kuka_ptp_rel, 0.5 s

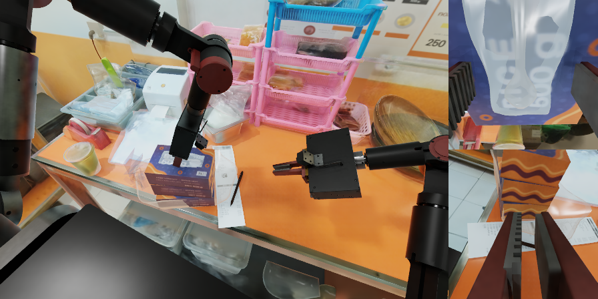R joints 149 -110 -81 -59 47 109 -84, 447 55 206, -16 86 -48, 92 31 24, 7. L joints -50 81 45 -103 -136 78 12, 395 309 187, -11 33 -94, -95 -32 0, 54. Torso joints 573. Base. Head 27 46. Camera 99 25 608, 62 32 -72, 45 -89 0

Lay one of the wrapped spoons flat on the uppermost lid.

R: GRIP(7.8)
L: PTP_REL {A1 -7.97, A2 -11.22, A3 1.98, A4 -7.87, A5 1.99, A6 3.95, A7 3.41}
L: GRIP(54.4)
SET_base({forward 0.0, left 0.0, turn_left -0.06})
